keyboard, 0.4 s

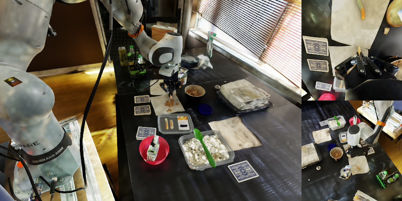R 103 544 697, 1 100 1, 97 -1 25, 9. Camera 572, -2 65 76, 100 2 0

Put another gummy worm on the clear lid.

-
